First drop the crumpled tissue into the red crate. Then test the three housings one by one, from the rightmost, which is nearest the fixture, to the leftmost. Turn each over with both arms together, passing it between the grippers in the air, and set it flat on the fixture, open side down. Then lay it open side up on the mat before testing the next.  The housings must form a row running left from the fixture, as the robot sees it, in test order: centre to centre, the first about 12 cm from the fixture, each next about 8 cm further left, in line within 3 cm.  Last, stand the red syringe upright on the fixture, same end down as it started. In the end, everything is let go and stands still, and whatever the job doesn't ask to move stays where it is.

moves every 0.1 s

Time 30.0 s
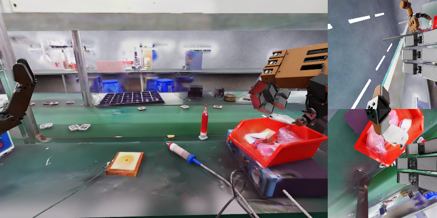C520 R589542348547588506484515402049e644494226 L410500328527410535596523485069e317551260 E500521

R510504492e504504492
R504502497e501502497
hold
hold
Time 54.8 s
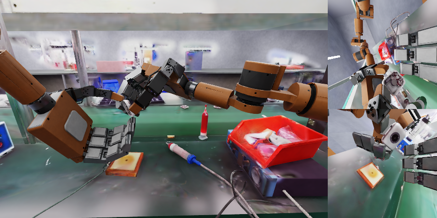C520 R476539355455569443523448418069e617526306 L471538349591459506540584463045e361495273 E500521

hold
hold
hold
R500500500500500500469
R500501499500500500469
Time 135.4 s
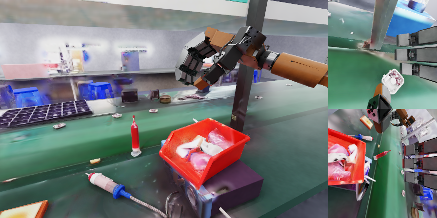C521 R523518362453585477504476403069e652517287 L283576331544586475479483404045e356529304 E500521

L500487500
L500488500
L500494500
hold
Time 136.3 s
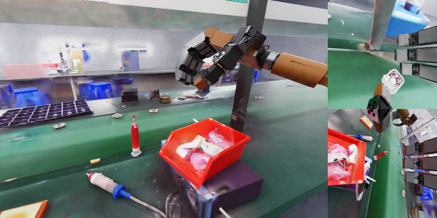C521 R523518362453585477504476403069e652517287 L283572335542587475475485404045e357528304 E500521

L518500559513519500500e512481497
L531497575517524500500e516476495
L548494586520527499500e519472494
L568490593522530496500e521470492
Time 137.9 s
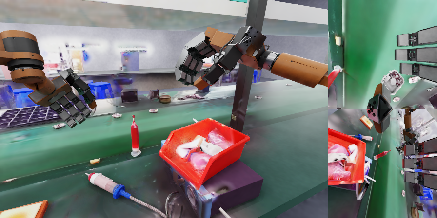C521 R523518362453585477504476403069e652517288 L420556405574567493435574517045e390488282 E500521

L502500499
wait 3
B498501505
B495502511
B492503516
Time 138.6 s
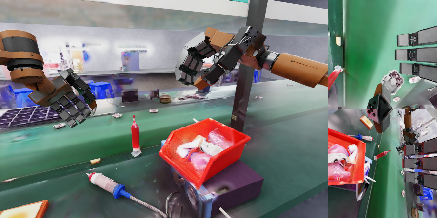C521 R523522359453585476505476403069e653520286 L420559400574567494434574516045e392491276 E500521

B489504519
B487505522
B486505523
B486505523
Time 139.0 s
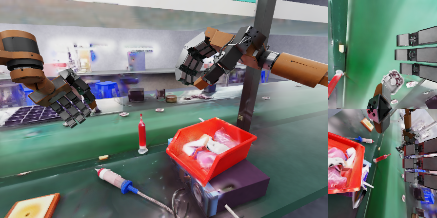C520 R523519361453585477503476403069e651518286 L420557405574567492435574517045e389489281 E500521

B486505523
B487505523
B487505523
B487505523
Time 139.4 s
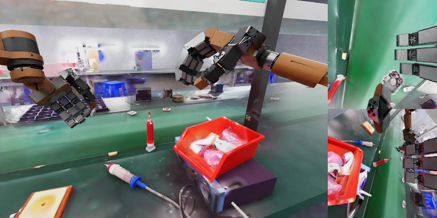C521 R526519361453585477503476403069e654518286 L423556404574567492435574517045e393489281 E500521

B487505523
B486505524
B486505524
B486505524
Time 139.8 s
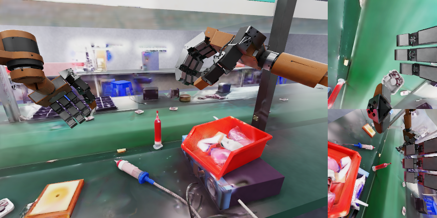C521 R524523360453585476505476403069e653521287 L421560402574567493435574516045e392492279 E500521

B486506523
B487506523
B487506523
B487505523
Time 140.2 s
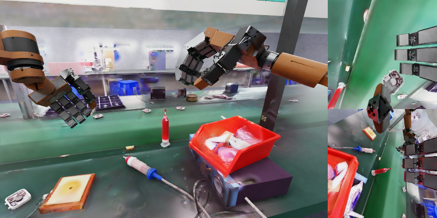C520 R521519360453585476504476403069e650517286 L418556402574567493435574517045e388488278 E500521

B487505524
B486505524
B486505524
B486505523
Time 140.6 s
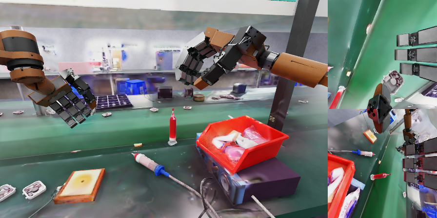C520 R523522361453585477503476403069e651521286 L421560405574567492435574517045e390492282 E500521

B487506523
B487506523
B487506523
B487505524
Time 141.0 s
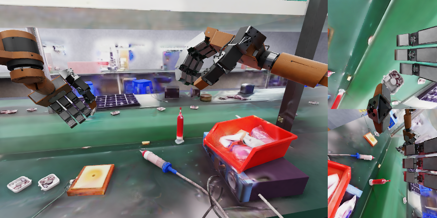C520 R522519359453585476504476403069e651518286 L419557402574567493435574517045e389489278 E500521

B487505524
B487505523
B487506523
B486506523
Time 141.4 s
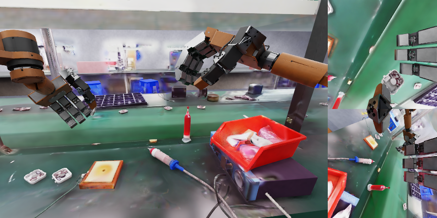C520 R527524360453585477504476403069e656522286 L425561403574567492435574517045e394493280 E500521

B486506523
B486505524
B487505524
B487505524
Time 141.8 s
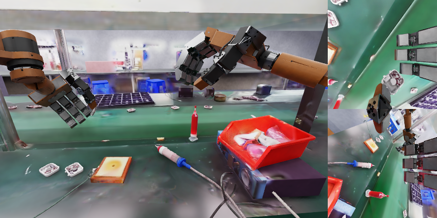C520 R522520362453585477504476403069e651519288 L420557405574567492435574517045e389490282 E500521

B487506523
B487506523
B490505518
B493503512
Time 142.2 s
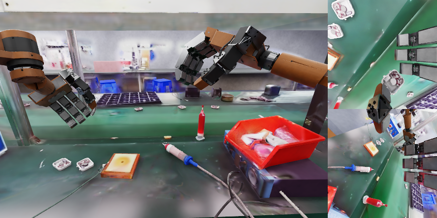C520 R523520362453585477504476403069e652519287 L420558405574567492435574517045e390490281 E500521

B496502508
hold
hold
hold
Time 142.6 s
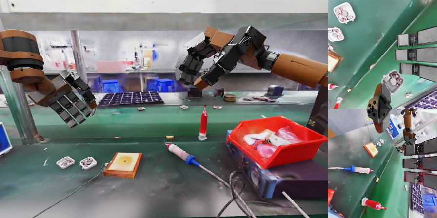C520 R523520362453585477503476403069e652519286 L421558405574567492435574517045e390490282 E500521

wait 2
L504501498500499498500e500500500
L516502492498498490500e494501500
L531502483495497480500e485502499
L544500473492496471500e479503499
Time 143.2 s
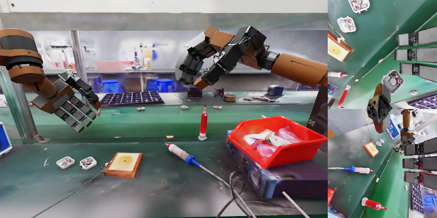C520 R523520362453585477503476403069e652519286 L428558402583555493446583513045e387490281 E500521

L553495464488495466500e475504498
L557488456485494464500e472506498
L557481449483494464500e471507497
L554476443481496466500e471508496
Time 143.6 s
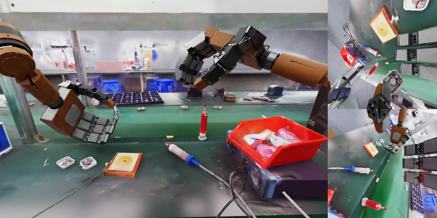C520 R523520362453585477503476403069e652519286 L455552380600497496503599487045e374493280 E500521

L547472441481498469500e472509496
L539472442481499474500e475509496
L530474447483500480500e480508497
L520480459487501486500e485507498
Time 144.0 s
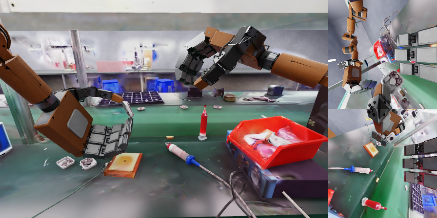C520 R523520362453585477503476403069e652519286 L470540358592462504537586463045e365496279 E500521

L510488475492501492500e491504498
L504496490497500497500e497502499
L501500498
hold
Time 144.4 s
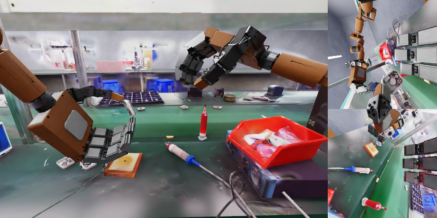C520 R523520362453585477503476403069e650519288 L472538353591458506541582459045e363497278 E500521

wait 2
R489504501498499500500e493500507
R461515504492496502500e473501526
R431527503484493504500e452506544
R416536498481492505500e440513549
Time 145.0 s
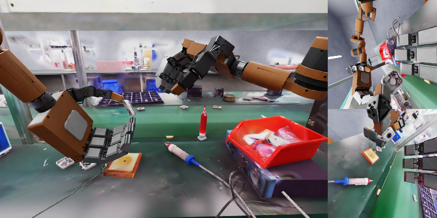C520 R503528363451578461511461409069e639520298 L472538353591458506541582459045e362497278 E500521

R420535491481492506500e442518542
R445525490488494503500e459515526
R477512494495497501500e483507510
R496503500
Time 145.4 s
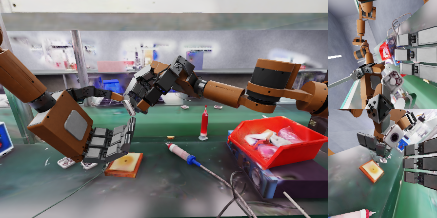C520 R484537360452569446520448417069e624525309 L472538353591458506541582459045e363497278 E500521

hold
hold
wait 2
R494503499e495501502
R484508497500497499500e487503505
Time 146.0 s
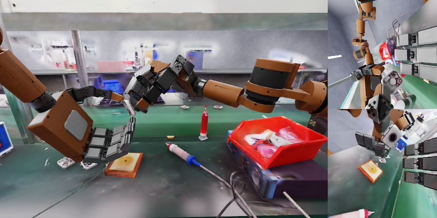C520 R483537360452569446520449417069e623525309 L472538353591458506541582459045e363497278 E500521

R483509496500496499500e486503506
R491504497e493502503
R498502499
hold
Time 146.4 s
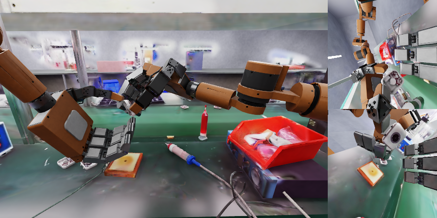C520 R479539358454569444522448417069e619526310 L472538353591458506541582459045e363497278 E500521

hold
hold
R500500500500500500469
R500501500500500499469
hold
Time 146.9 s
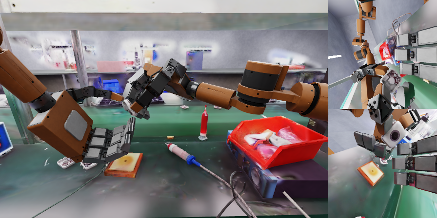C520 R479539359454569444522448418038e619525310 L472538353591458506541582459045e363497278 E500521

hold
hold
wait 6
L500500500500500500525
L500500500500500500525
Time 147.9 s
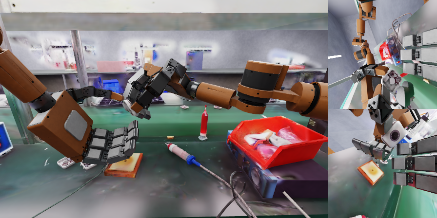C520 R479539359455570444521448417037e619525310 L472538353590458506541582459067e363497278 E500521

L500500500500500500505
hold
hold
hold
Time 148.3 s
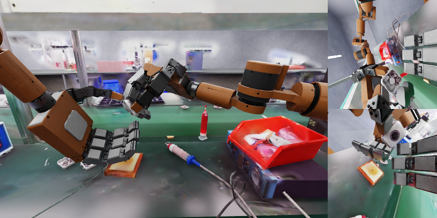C520 R479539359455570444521448417037e619525310 L472538353590458506541582459069e363497278 E500521

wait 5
L492499495500501501500e493503497
L473495480498504503500e476509489
L453491462496508504500e458518480
L442491448495511504500e449527475
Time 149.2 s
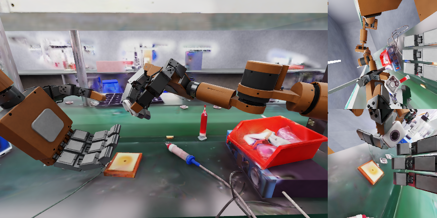C520 R479539359455570444521448417037e619525310 L458536341593462499532582453069e351502273 E500521

L441494442495512503500e450534476
L451498447496512502500e459534481
L469500465497508501500e476524489
L488500486499503501500e491510496
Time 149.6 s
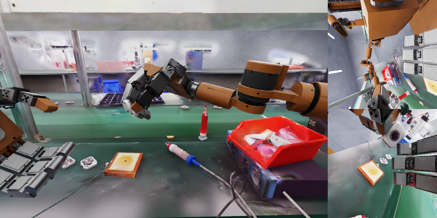C520 R479539359455570444521448417037e619525310 L441535323593465487522580444069e336513266 E500521

L498500497
hold
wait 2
Re500502501
R499503501501501499500e499502501
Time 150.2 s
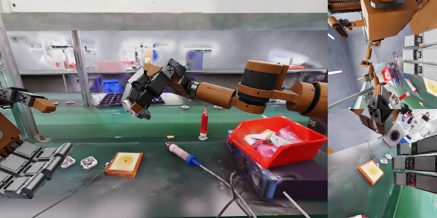C520 R479539359455570445521448417037e619525310 L441535322593465487522580444069e336513266 E500521

R498506502502501498500e497501501
R497508503503501496500e495500501
R496511504504501494500e493500501
R495512504504501493500e492500502
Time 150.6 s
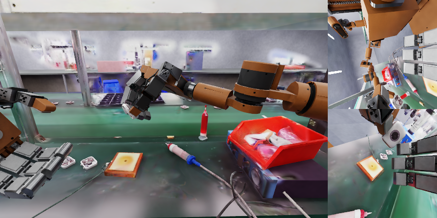C520 R478543361459576450516452414037e617525311 L441535322593465487522580444069e336513266 E500521

R495514504505501492500e491500502
R494516504505501492500e490500502
R494517504506500491500e489500502
R495517504507500490500e488500502
